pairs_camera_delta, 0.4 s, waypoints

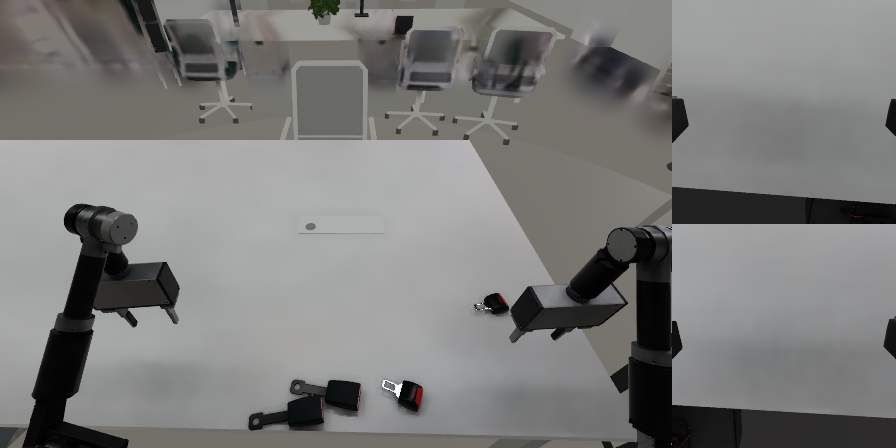R 414 233 665, 0 70 72, 100 -4 4, 82. L -402 212 707, 1 75 66, 100 -6 6, 82. Base. Camera 761, -1 -73 -68

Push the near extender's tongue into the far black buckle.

R: position x=-79 y=+26 z=-8 rotation rx=+10.6 ry=-17.0 rz=-12.7 | L: position x=+129 y=+31 z=-19 rotation rx=+3.2 ry=-18.7 rz=-16.1 | base forward=+0 left=+0 turn_left=+0.0
